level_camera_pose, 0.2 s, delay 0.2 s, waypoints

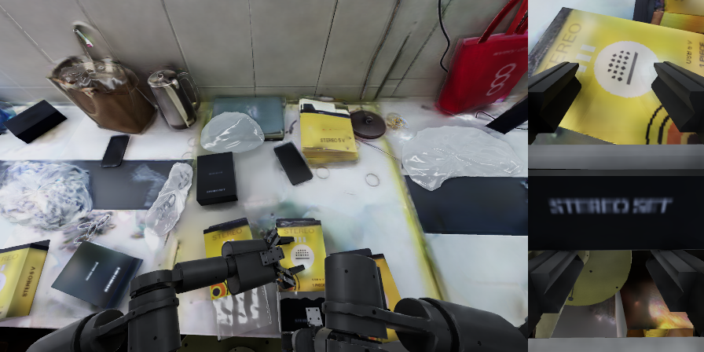R 89 602 -101, 1 99 -13, 100 -1 2, 53. L 65 567 82, 71 67 22, 29 0 -96, 59. Camera 635, -2 87 49, 100 3 0
R522651225501599487600499502053 L516642271571567522529500404059

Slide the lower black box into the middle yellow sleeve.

R522652231501600504600499502049 L516642270571567521529500404060
